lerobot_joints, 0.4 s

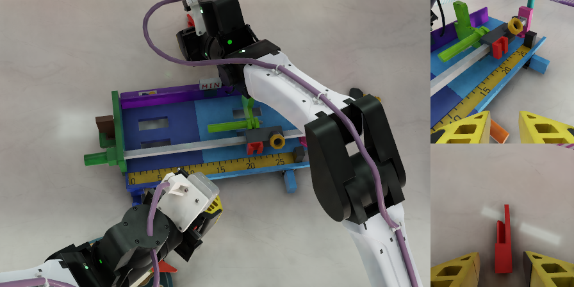R joints 27 147 115 -8 2 2, 598 -14 24, 69 31 -65, 41 -91 0, 33. L joints -56 92 29 40 -11 -4, 257 -22 93, 65 -64 -40, -70 -71 0, 22. Camera 3 2 859, 40 -5 -91, -3 -100 4
{"right_j1.pos": 27.1, "right_j2.pos": 146.8, "right_j3.pos": 114.9, "right_j4.pos": -8.4, "right_j5.pos": 1.8, "right_j6.pos": 2.1, "right_grip.pos": 36, "left_j1.pos": -56.1, "left_j2.pos": 92.2, "left_j3.pos": 29.1, "left_j4.pos": 39.8, "left_j5.pos": -10.8, "left_j6.pos": -4.4, "left_grip.pos": 24}

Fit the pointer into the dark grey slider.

{"right_j1.pos": 26.7, "right_j2.pos": 150.1, "right_j3.pos": 120.2, "right_j4.pos": -12.1, "right_j5.pos": 1.3, "right_j6.pos": 2.1, "right_grip.pos": 36, "left_j1.pos": -56.1, "left_j2.pos": 92.2, "left_j3.pos": 29.1, "left_j4.pos": 39.8, "left_j5.pos": -10.8, "left_j6.pos": -4.4, "left_grip.pos": 23}
